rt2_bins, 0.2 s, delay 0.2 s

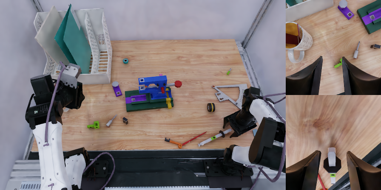R 160 -345 26, 4 -8 -100, -92 -39 0, 43. L 229 303 242, 78 -25 -57, -33 -94 -4, 29. Camera -200 51 920, 53 0 -85, -1 -100 -1

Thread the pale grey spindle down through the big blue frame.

0 129 128 128 128 128 128 135 128 128 128 128 128 128 170
